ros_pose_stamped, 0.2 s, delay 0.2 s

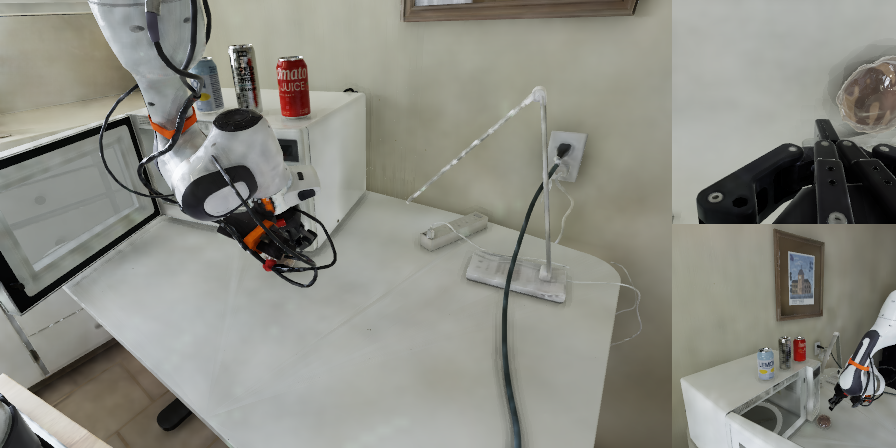R 553 11 64, 38 5 -92, 9 99 9, 0. Camera 10 -386 504, 76 42 -49, 46 -89 -5
pose: {position: {x: 0.5530, y: 0.0106, z: 0.0636}, orientation: {x: 0.051, y: 0.979, z: 0.034, w: 0.194}}
gripper: {position: 0.0000}

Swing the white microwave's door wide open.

pose: {position: {x: 0.5547, y: 0.0238, z: 0.0231}, orientation: {x: 0.053, y: 0.979, z: 0.033, w: 0.194}}
